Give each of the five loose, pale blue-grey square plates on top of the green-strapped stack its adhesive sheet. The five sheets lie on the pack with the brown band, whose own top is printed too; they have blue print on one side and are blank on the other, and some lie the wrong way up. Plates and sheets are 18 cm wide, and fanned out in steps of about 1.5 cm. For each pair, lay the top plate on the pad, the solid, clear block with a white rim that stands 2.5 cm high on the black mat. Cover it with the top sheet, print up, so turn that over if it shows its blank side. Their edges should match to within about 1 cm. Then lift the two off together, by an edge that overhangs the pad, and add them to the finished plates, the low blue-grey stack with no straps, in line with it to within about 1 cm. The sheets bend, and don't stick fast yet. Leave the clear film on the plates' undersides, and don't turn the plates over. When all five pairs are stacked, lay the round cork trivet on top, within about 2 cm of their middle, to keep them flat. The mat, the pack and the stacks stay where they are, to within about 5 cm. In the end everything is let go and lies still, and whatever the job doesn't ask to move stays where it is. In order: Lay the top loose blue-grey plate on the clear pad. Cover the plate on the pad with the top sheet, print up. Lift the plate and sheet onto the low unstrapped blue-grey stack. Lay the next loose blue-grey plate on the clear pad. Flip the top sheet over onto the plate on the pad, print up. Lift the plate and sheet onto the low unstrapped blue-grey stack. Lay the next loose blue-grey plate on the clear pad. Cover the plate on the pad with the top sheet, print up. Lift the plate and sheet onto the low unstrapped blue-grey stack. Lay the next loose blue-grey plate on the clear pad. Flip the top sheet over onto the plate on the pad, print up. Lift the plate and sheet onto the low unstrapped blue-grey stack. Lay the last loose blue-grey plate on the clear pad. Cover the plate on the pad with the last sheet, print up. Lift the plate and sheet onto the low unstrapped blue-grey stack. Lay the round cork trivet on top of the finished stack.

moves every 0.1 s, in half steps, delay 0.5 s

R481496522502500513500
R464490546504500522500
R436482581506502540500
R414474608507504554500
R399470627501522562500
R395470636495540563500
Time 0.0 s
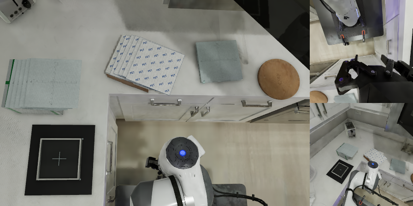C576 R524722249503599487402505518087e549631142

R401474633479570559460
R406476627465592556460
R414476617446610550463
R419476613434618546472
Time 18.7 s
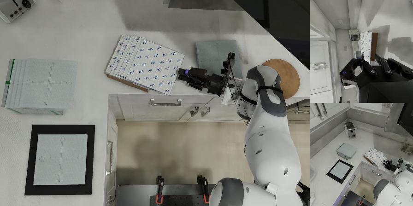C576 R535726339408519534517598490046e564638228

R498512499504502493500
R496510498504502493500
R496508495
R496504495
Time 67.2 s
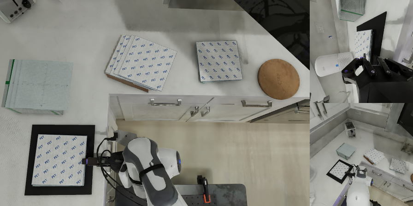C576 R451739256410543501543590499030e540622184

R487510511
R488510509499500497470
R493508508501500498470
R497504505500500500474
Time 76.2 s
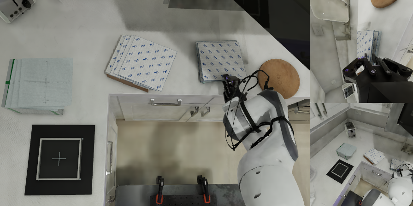C576 R585734338491550586505586450022e558626208

R516494488496506498500
R504492475
R498490462498500499500
R463478455500488500500
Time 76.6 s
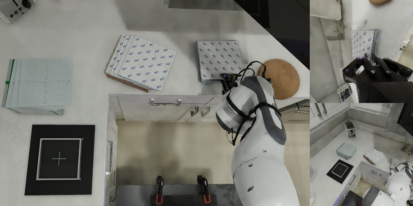C576 R584737339491563577506578437022e557628211

R431464451504478500500
R378442457508462502500
R338430463509450505500
R310422465509442505500
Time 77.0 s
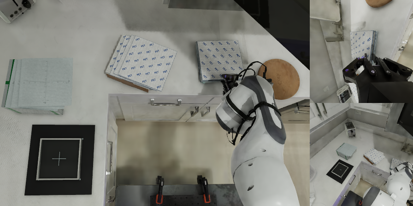C576 R585737339493564577505577436022e557627211

R298420466509438505500
R295422467508436507524
R300426467508436507524
R303436469507436508520
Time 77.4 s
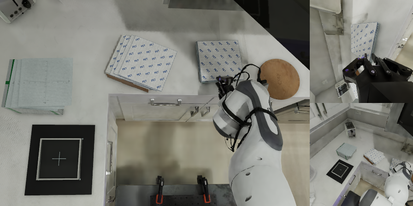C576 R575735336484563576513578439022e555625206

R302448470507436508512
R302462475506436510500
R300472483506436510500
R299484489504434509500
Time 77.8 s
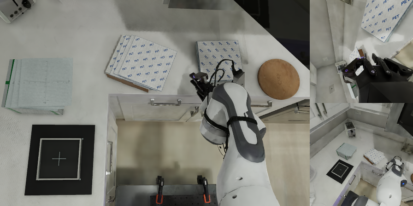C576 R545724334459558570530581450030e550623198

R297494497505432507500
R298502504506432510500
R297506509506430510500
R301510511505432512500
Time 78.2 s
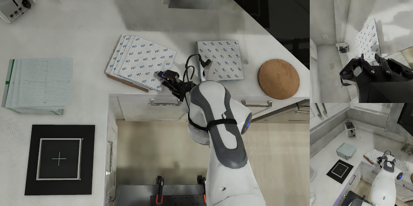C576 R519717331438554557540584464046e548622195

R305512513504434514500
R321514515504446514500
R337516516502456513500
R369514516502472513500
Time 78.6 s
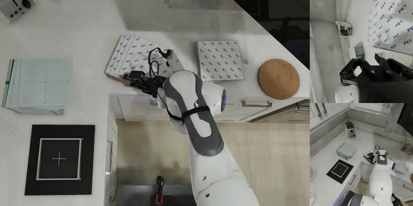C576 R484714326418549530545587482046e546625204

R392508514501482510500
R423502513502490508500
R444496511503494506500
R467494511
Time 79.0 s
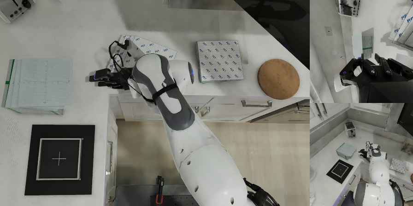C576 R455715325410544504544590496046e543632220

R482492513
R491492513
R494494511
R495494509
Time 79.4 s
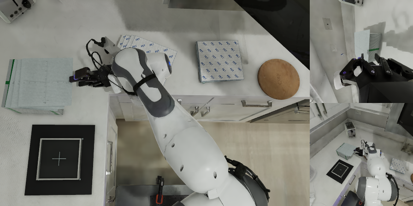C576 R439718325409540495540592500046e540638229

R495496509
R496496507
R497498505
R498500504
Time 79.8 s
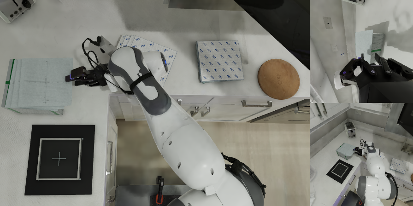C576 R437717326408539494539592501046e539639231

hold
hold
hold
hold
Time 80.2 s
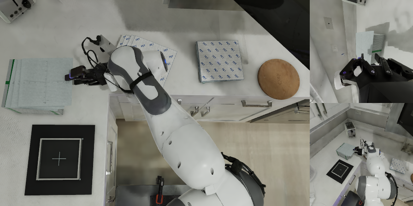C576 R437717326408539495539592501046e539639231

R498502499500500509480
R498502499498500520480
R496504498498502529483
R499506497495500534493
R502504492496498528500
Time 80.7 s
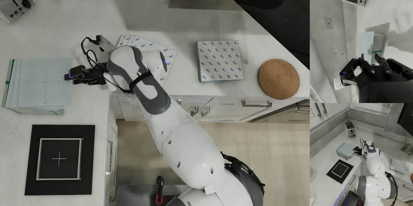C576 R436717327408539495539592502046e539640232

R505500491497498519500
R504492488499498511474
R502486488499498506474
R500484487497498505478
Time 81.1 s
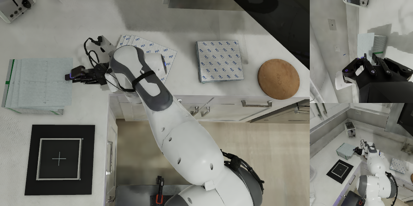C576 R435717328406534496534594502026e539641233

R502486488497498505487
R506490489498498504494
R506496489500498500494
R505498491500498500495
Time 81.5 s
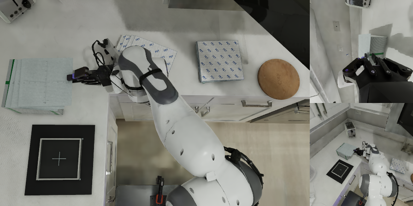C576 R435720328403525497525597501018e541644236

R505500491
R504502493
R504504493
R503504495
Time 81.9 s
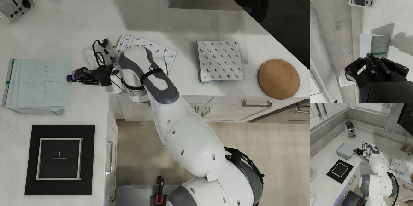C576 R435718328403522496522597500006e541643236

R503486495499500502495
R500468496499500506495
R504446480499502511495
R507428465499502515495
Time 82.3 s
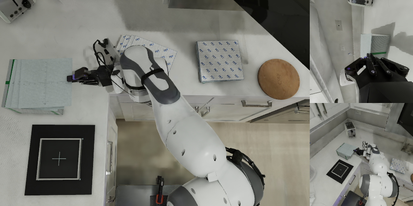C576 R435717327402522495522598501005e541643236

R517430423501504512496
R525438386501504507497
R535452346500504500497
R542464321500506496497
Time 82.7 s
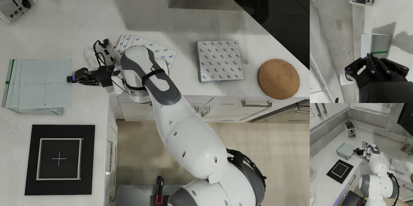C576 R436715326402520495520598500005e542642234

R548478306502506492497
R553488301503508490497
R552516312503508490497
R549538324502508492497
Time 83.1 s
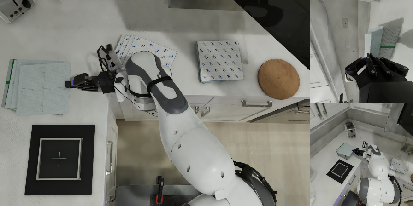C576 R437707316401514495514599500003e543635225

R542570347501508494497
R533592368503506495497
R521590398
R512582420
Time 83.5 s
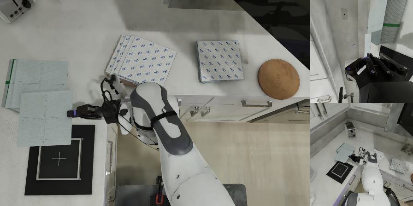C576 R441705293401516496516599499003e542625205

R499544456
R489514483
R481494501
R476484507
